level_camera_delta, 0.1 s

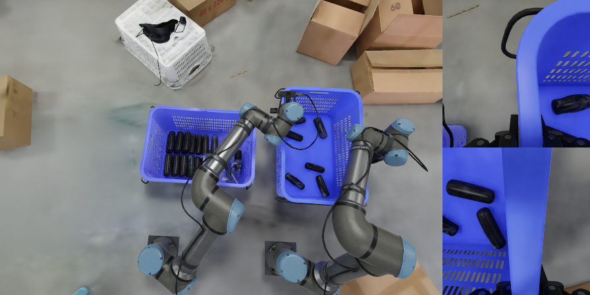R 682 1194 248, -7 96 -28, 100 6 -5, 18. L 308 1182 532, 8 90 44, 100 -6 -6, 19. Camera 1549, -1 96 27, 100 1 0

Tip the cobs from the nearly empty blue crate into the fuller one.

R500496499501499500482 L499495499500500500482
